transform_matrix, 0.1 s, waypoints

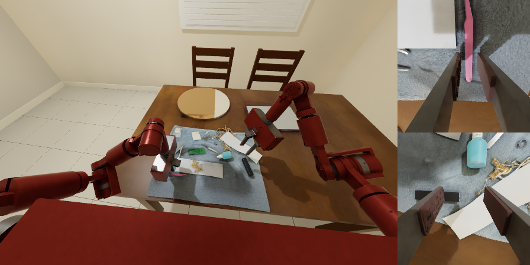R 490 -178 98, -8 24 -97, 95 32 0, 48. L 370 156 33, -1 0 -100, -100 4 1, 19. Base. Head 6 49. Camera 112 5 616, 66 6 -75, 9 -100 0
right matrix: -0.309 0.948 -0.078 0.490 0.916 0.319 0.244 -0.178 0.256 0.004 -0.967 0.098; gripper: 0.048
left matrix: -0.041 -0.999 -0.007 0.370 -0.999 0.041 0.004 0.156 -0.004 0.007 -1.000 0.033; gripper: 0.019
base: 0.000 0.000 0.000
head: 0.099 0.850

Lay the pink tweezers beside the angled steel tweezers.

right matrix: -0.297 0.951 -0.084 0.490 0.919 0.309 0.245 -0.178 0.259 -0.005 -0.966 0.098; gripper: 0.049
left matrix: -0.042 -0.999 -0.009 0.370 -0.999 0.042 0.003 0.155 -0.002 0.009 -1.000 0.031
head: 0.099 0.849
